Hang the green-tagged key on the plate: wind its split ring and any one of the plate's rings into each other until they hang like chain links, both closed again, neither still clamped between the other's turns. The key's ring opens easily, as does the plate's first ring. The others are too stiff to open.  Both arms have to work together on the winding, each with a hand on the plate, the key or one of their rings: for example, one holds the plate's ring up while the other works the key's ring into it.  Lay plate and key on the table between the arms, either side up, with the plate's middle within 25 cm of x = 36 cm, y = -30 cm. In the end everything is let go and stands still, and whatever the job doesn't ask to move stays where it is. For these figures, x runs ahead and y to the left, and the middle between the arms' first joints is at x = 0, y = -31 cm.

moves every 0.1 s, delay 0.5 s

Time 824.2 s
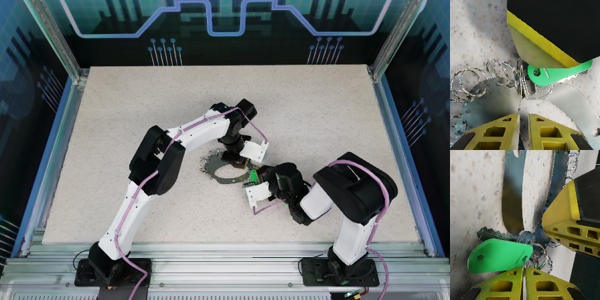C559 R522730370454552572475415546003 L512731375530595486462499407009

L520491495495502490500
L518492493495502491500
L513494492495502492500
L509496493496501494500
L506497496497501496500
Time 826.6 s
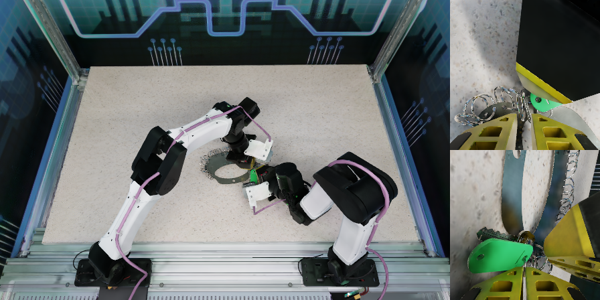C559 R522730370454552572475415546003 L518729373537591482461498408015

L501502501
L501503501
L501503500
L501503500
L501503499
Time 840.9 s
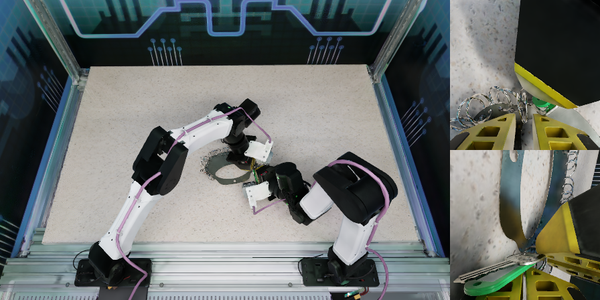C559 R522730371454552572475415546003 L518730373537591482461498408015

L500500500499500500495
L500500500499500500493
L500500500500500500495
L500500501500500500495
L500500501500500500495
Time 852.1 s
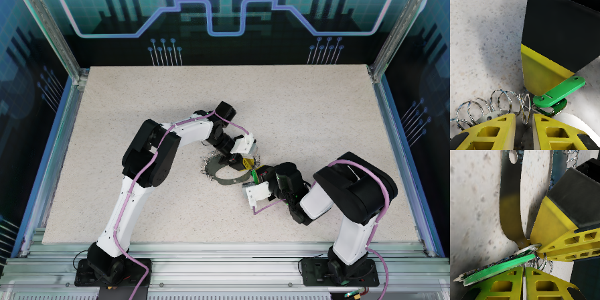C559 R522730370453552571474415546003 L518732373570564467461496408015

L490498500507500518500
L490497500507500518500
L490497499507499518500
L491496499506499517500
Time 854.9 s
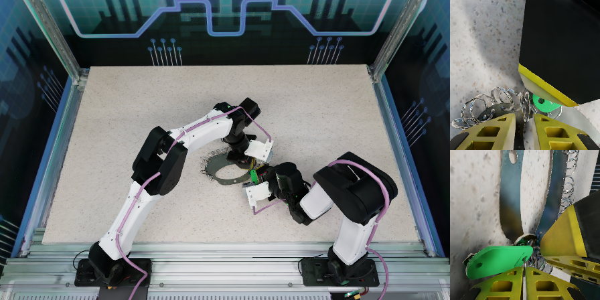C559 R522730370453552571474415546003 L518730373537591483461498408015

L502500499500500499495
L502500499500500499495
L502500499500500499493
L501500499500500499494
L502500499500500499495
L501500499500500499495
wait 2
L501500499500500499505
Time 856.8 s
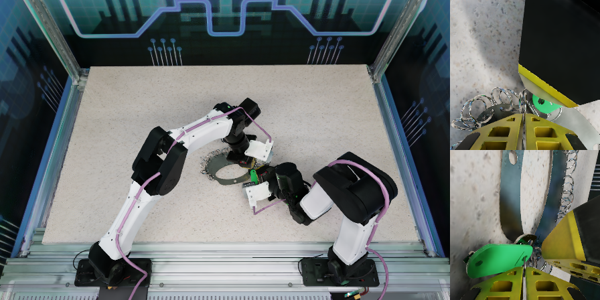C559 R522730370453552571474415546003 L518730373537591483461499408004

L508497500497502489500
L508497499496502487500
L507497499495502485500
L506496499495503486500
L506496499495503486500
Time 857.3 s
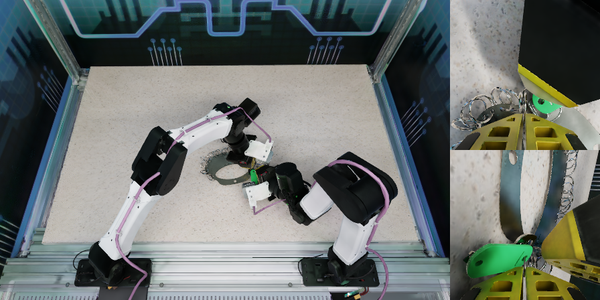C559 R522730370453552572475415546003 L518730373538591483461499408004

L505496499496503486500
L505496499496503486500
L505496499496502486500
L504496500497502487500
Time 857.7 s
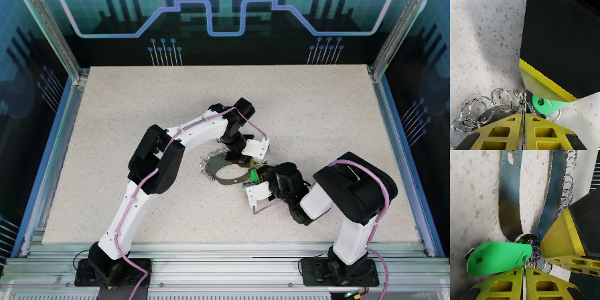C559 R522730371454552572475415545003 L518730374546586480462499408004

L503496500497502487500
L503497501497502489500
L502498500497502490500
L499500500498501493500
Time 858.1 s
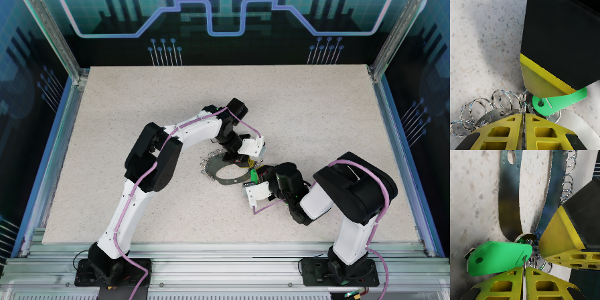C559 R522730371454552572475415545003 L518730374556579475461499408004

L497502500497501496500
L497502500
L497502500
L497502500
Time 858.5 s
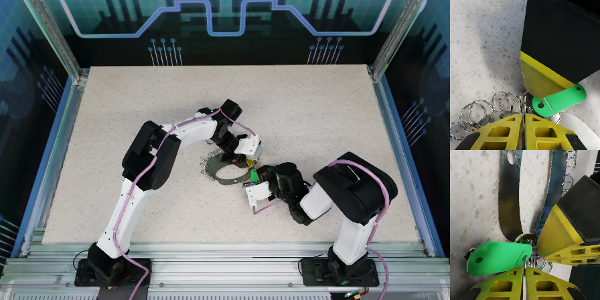C559 R522730371454552572475415545003 L519730373564572472461499408004

L497502500
L497502500
L497502500
L497502500
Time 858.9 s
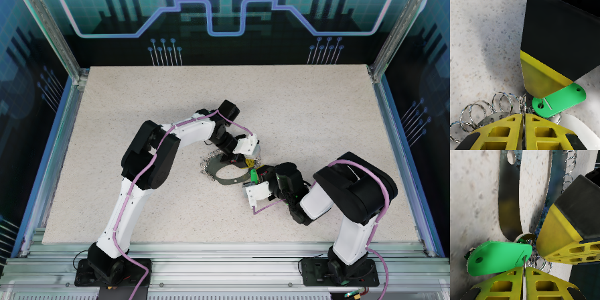C559 R522730371454552572475415545003 L519730373567569471461499408004

L498502499
L499501498
L499501498
L499501498
L499502498
L499501498
L498501499
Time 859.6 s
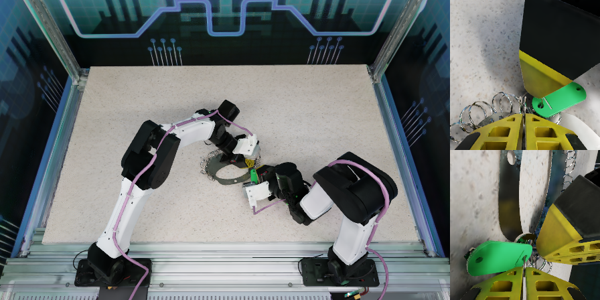C559 R522730371454552572475415545003 L519730373567568471460500408004

L498501499
L499501499
hold
hold
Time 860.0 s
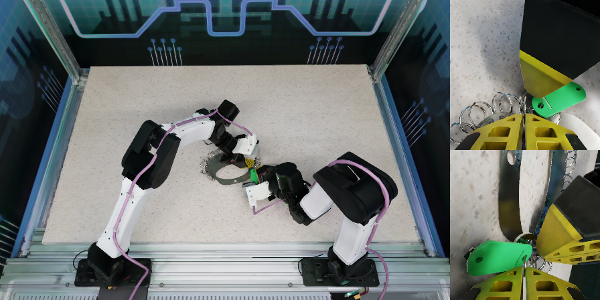C559 R522730371454552572475415545003 L519730373567568470460500409004

L499501500500499501514
L499501500500499500514
L500501501501499500509
hold
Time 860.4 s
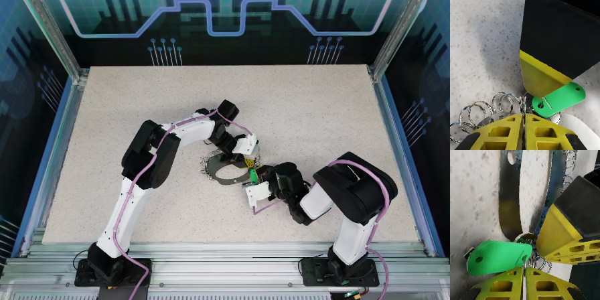C559 R522730370453552572475415545003 L518730373567568470460499409004

hold
hold
L498503500501500503500
L496504499502499506500
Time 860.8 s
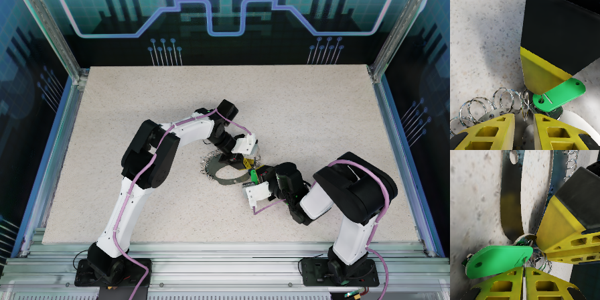C559 R522730370453552571474415545003 L518730373567568470460498408017

L495504499503499509500
L494504499504499512500
L495502498504500513500
L495500498505500514500
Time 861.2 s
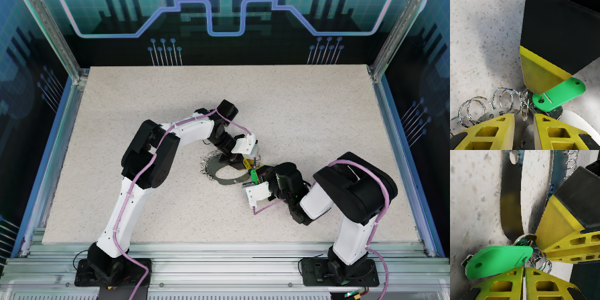C559 R522730370453552571474415545003 L518731373567568470460498408017

L495500498505500515500
L494499498505499516500
L494499498505499516500
L494498498505499516500
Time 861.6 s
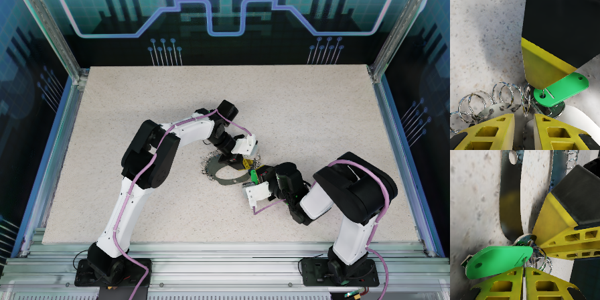C559 R522730370453552571474415545003 L517732374565570471461498408017

L495498498505499516500
L495497498505500515500
L496496497505500515500
L497496497505500514500
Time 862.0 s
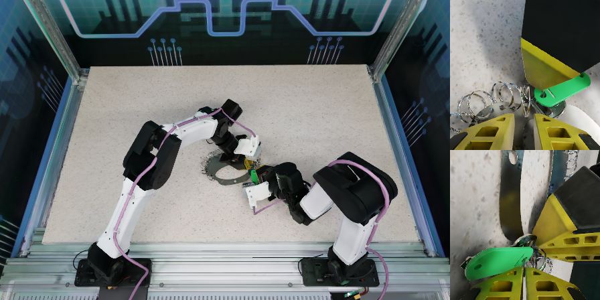C559 R522730370453552571474415545003 L517732374559577473461498408017

L498495497504500512500
L500495498504500510500
L503495499503501507500
L505495500503501504500
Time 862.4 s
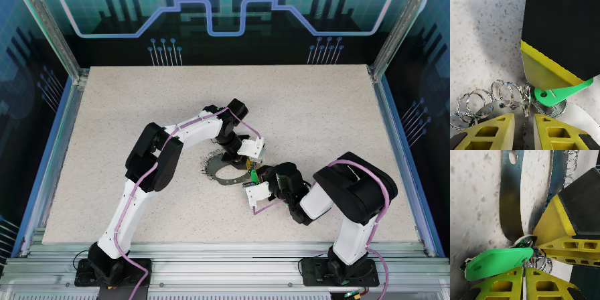C559 R522730370453552571474415545003 L517732374550584478462498408017

L505496500502501503500
L505496501
L504496501
L504496501
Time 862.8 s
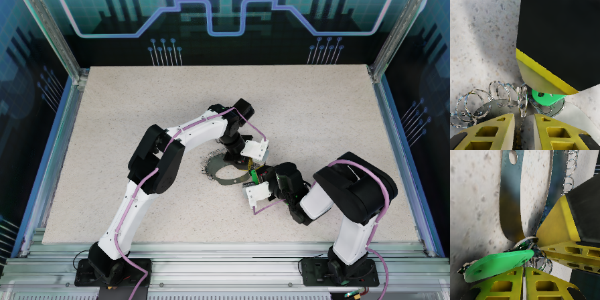C559 R522730370453552571474415545003 L517731373542589481462498408017

L504496501
L504496501
L504497501
L502498501
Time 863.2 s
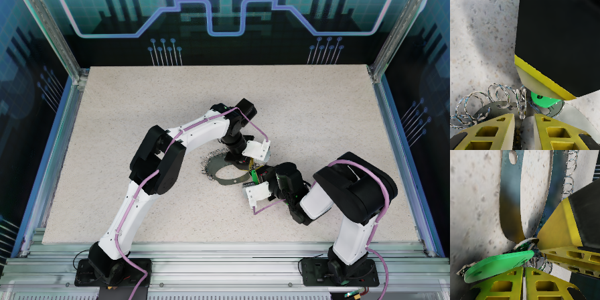C559 R522730370453552571474415546003 L517731373540590481461498408017

L501499502
L500499503
L500499503
L500499503
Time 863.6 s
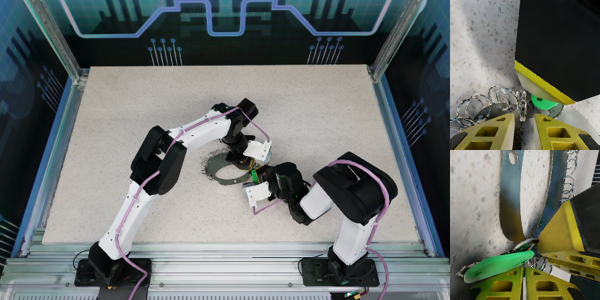C559 R522730370453552571474415546003 L518730373539590481461498408017

L500499503
L500499502
L500499502
L500499502
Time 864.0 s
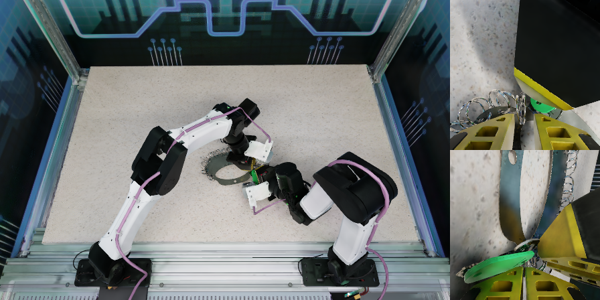C559 R522730370453552571474415546003 L518730373538590481460498408017

L500499502
L500499502
L500499502501500499483
L500499502501500499483
L500499502501500499495
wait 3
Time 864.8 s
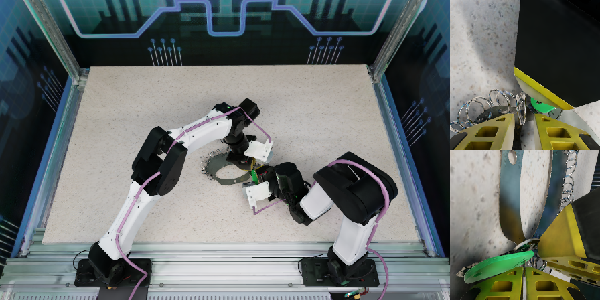C559 R522730370453552571475415546003 L518730373538591481460498408011

hold
hold
hold
hold
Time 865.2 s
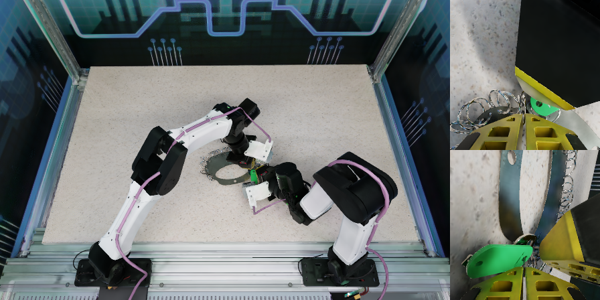C559 R522730370453552571475415546003 L518730373538591482461498408004

L503498500500501496497
L506497500499502493497
L507496499497502490497
R500499500 L507496498496502487497
L506496498495503486497
L506496497496503486497
R500499499 L506496497496503486497
L506496497496504486497
L506495498496504486497
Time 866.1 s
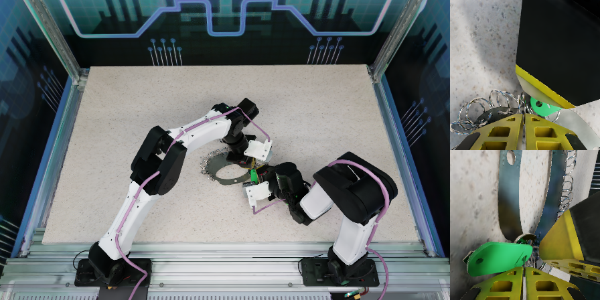C559 R522730371454552572475415546003 L518730373541589481461499408004

L505495497497504486497
R500499498 L506495497496504486497
L506494497497504486497
L505495498497503486497
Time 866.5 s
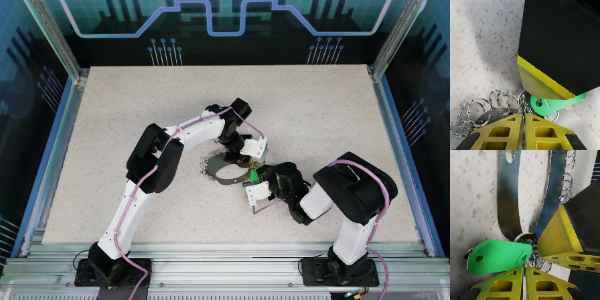C559 R522729371454552572475414545003 L518730373550583478462498407004

L505495497496503486497
R499499499 L504495497497503487497
L503496497497503488497
L502498497497503491497
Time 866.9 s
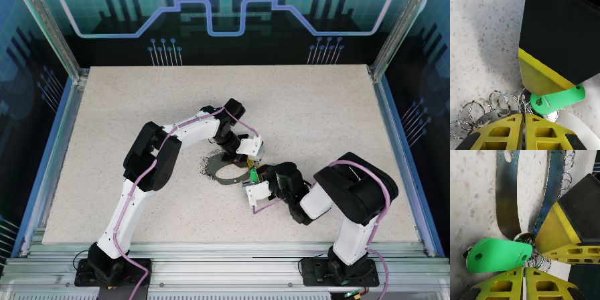C559 R522729371454552572475414545003 L518730373558577474462498408004

L500500497498502494497
L500499496498502496497
L500499496498502496497
L500499497499502497497
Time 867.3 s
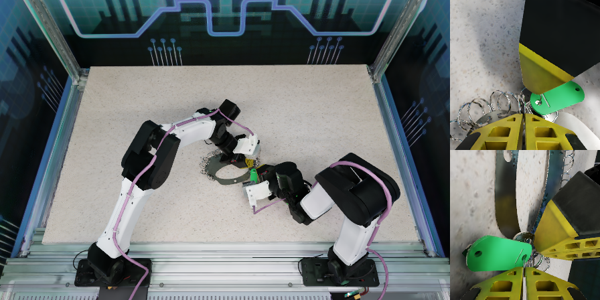C559 R522729371454552572475415545003 L518731373565570471462498408004

L500499497499502497497
L500499497499502498497
L500499497499502498497
L500499497499502498497
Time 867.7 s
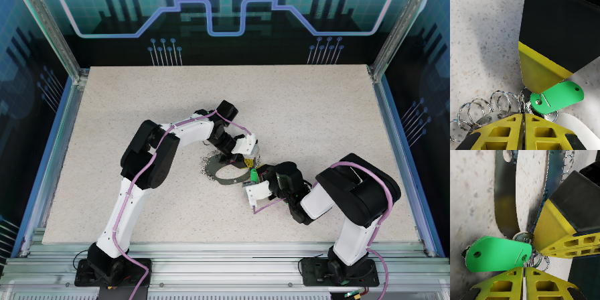C559 R522729371454552572474415545003 L518731373568567470462498408003

L500499498
L501499498
L501499498
L501499498
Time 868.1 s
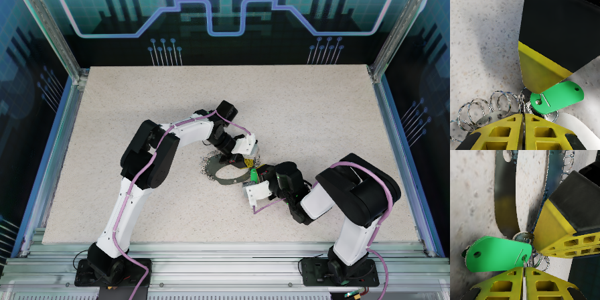C559 R522729371454552572474415545003 L518731373568567470461498408003

L501499498
L501499498
L503497499498501495497
L505494499497501492497
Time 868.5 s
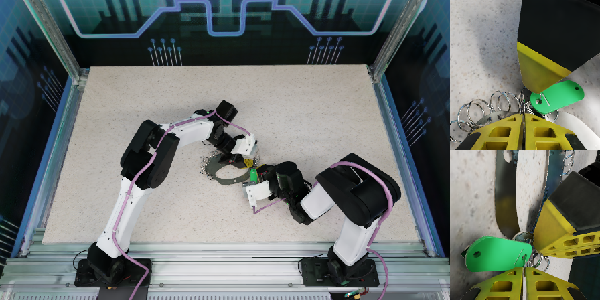C559 R522729371454552572474415545003 L518731373568567470460499408003

L506494499496501489497
L506494499496501487497
L506494499496501486497
L506494499495501486497
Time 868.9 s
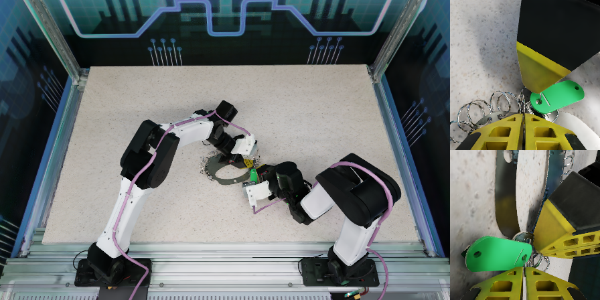C559 R522729371454552572474415545003 L518731373569566470460500408003

R502501500 L506494499495501486497
R502501500 L506494499494501486497
R502501500 L506494498494501487497
R502502500 L506494498494501487497
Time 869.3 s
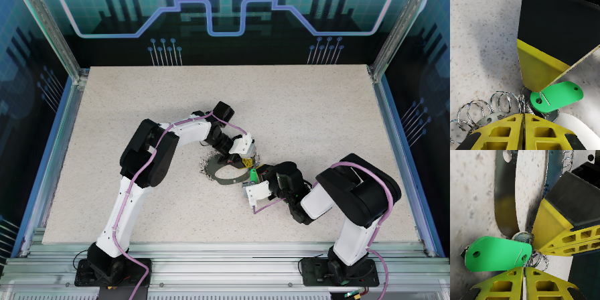C559 R522729371453552572475415545003 L517731373573560468460499408003

R502502500 L505495498494500488497
R502502499 L505496498494500489497
R502502499 L503498497495500492497
R502502499 L502500497495500495497
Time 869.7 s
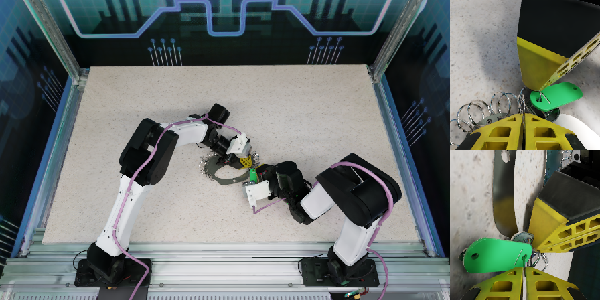C559 R522728371453551572475414545003 L517731373579551465460500409003

R501502499 L502500497495500497497
R501502499 L502500497495500498497
R501502499 L502501497495500498497
R501502499 L502500497495500498497
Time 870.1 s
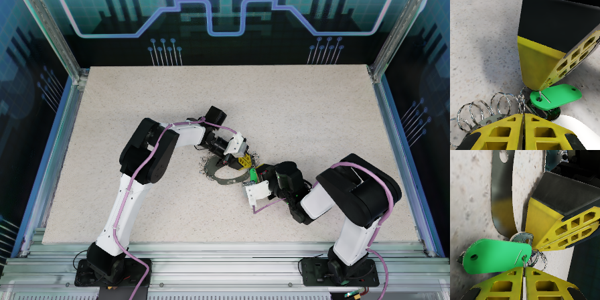C559 R522728371453551572475414545003 L517731373583542464460501408003

R501502499 L502501497495500498497
R501502499 L502500497495500498497
R501502499 L502500497495500498497
R501502499 L502501497496500499497
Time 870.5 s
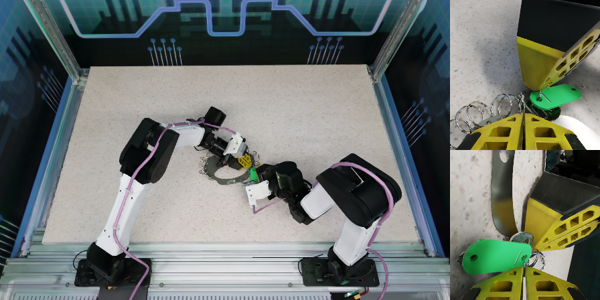C559 R522728371453551572475414545003 L517731373584541464460502408003

R501502498 L501502497497500499497
R501503498 L500503498
R501504498 L500503497
R501504498 L500504497
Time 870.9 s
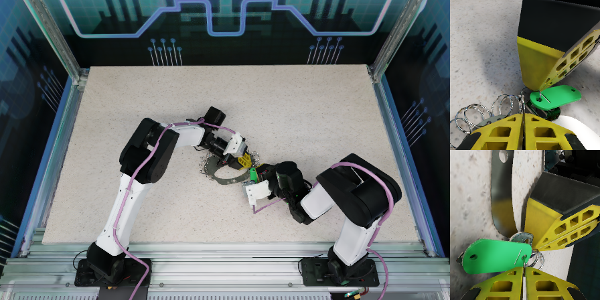C559 R522728371453551572475414544003 L517731374584540464460501408003

R501505498 L500504497
R501505498 L500504497
R501505497 L500504497
R501505497 L500504497
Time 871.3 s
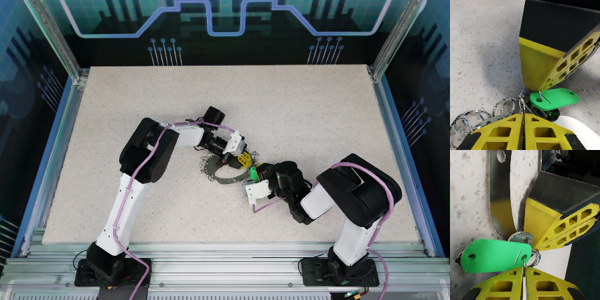C559 R522727371453550573476413544003 L518730374585537463460500408003

R501505498 L500504498
R501505497 L500503498
R501505497 L500504498
R501505497 L500503498
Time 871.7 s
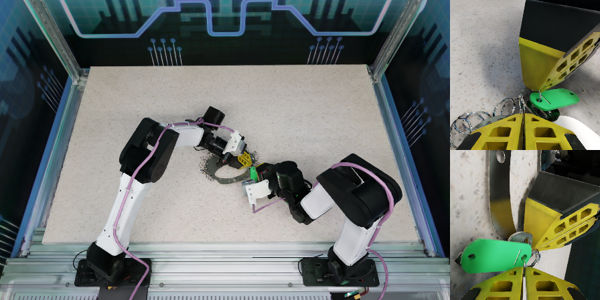C559 R522727371453550573476413544003 L518730374586537463461500408003

R501506497 L500503498
R501507498 L500503498
R501507497 L500503498
R501508497 L500503498
R501509497 L500503498
R502510497 L500503498
R502510497 L500503498
R502509497 L500503498
R501509497 L500503498
R502509497498499498498 L500503498
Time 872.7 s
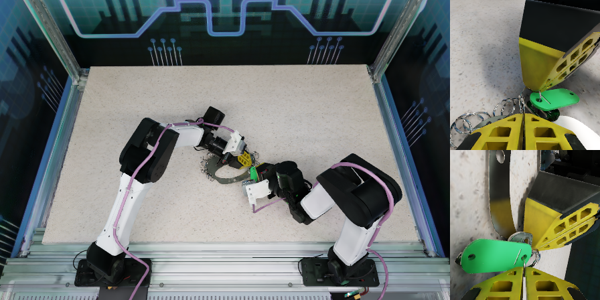C559 R522727371453550573476413544003 L518730374586536463461501408003

R502509497498499498498 L500503498
R501510497498499498498 L500503498
R502510497498499498498 L500503498
R501509497498499498498 L500503498
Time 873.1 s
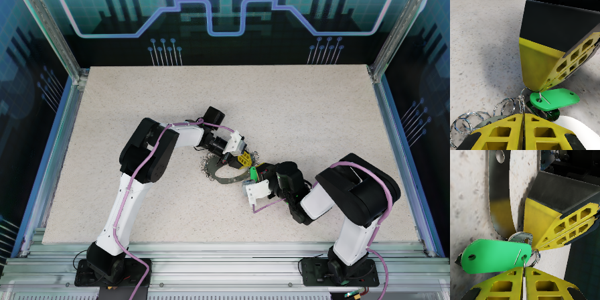C559 R522727371453549573476413543003 L518730374586536464461501408003

R501509497498499498498 L500503498
R502509497498499498498 L500503498
R502509497498499498498 L500503498
R502510497497499498498 L500503498
R502509497498499498498 L500503498
R501510497498499498498 L500503498
R501512497498499498498 L500503498
R501513497498499498498 L500503498
R501514497497499498498 L500503497
R501514496497499498498 L500502497
R501515495496499498498 L500502496
R501515495496499498498 L500502496
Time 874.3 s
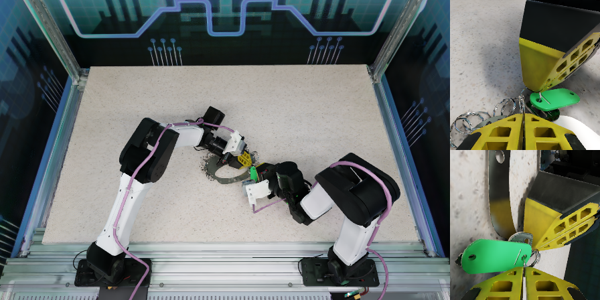C559 R522727372453549574476413543003 L518730374586537464461501408003

R501515495496499497498 L500502495497501502498
R501515495496499497498 L500502495497501502498
R501515494496499497498 L500502495497501501498
R502515495496499497498 L500502495497501501498
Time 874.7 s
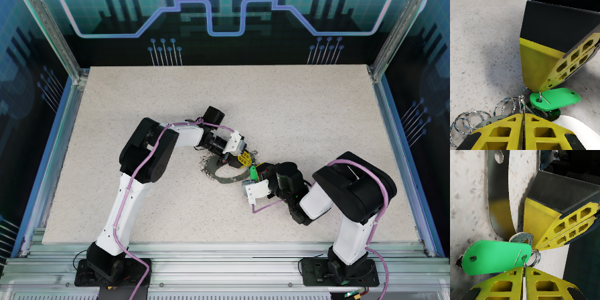C559 R522727372453548574477412542003 L518730375586537464461502408003

R502515495496499497498 L500502495497501501498
R502514495495499497498 L500502495497501501498
R502514494495499497498 L500502495497501501498
R502514494495499497498 L500502495497501501498
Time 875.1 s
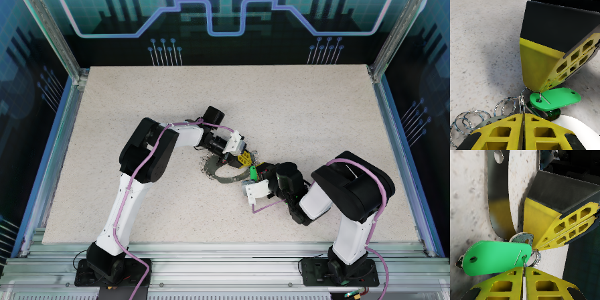C559 R522728372453547575477412542003 L518731375586537465461502408003

R502515494495499497498 L500502495497501501498
R502514494495499497498 L500502495497501501498
R502514494495499497498 L500502495497501501498
R502515494495499497498 L500502495497501501498
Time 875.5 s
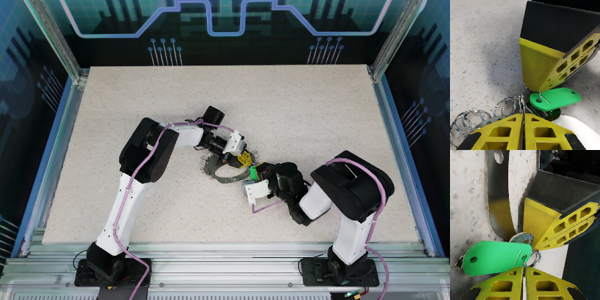C559 R522728372453547575478412542003 L518731375586537465461502408003

R502512494495499497498 L498504494498501505498
R502509494495499497498 L497507493499501508498
R502506494495498497498 L496507493500501512498
R502503494495499497498 L495507493500500515498
R502503495496499497498 L495507494501499518498
R501503497498499497498 L495506496503499520498
L494504498504498521498
L494504499506498523498
L494504499508499524498
L494503500510499525498
